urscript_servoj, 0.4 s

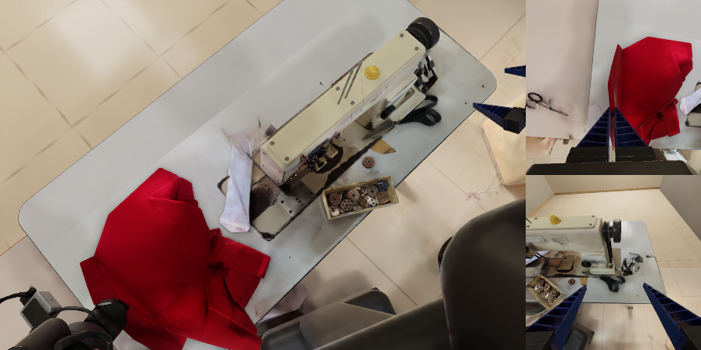R joints 67 -89 -37 -119 20 -14 7, 334 -401 197, 72 34 -60, 40 -91 -3, 103. L joints 23 37 31 -139 49 99 54, 205 409 115, 29 7 -95, 51 -86 9, 9. Camera 160 135 852, 25 -10 -96, -36 -93 0
servoj([1.1705, -1.5460, -0.6375, -2.0837, 0.3423, -0.2450, 0.1155]) # right
rq_move(0) # right
servoj([0.3992, 0.6486, 0.5497, -2.4307, 0.8602, 1.7293, 0.9432]) # left
rq_move(232) # left

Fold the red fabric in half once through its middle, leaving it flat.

servoj([0.1435, 0.8208, 0.3532, -2.5930, 0.9296, 1.8628, 0.5523]) # left
rq_move(255) # left
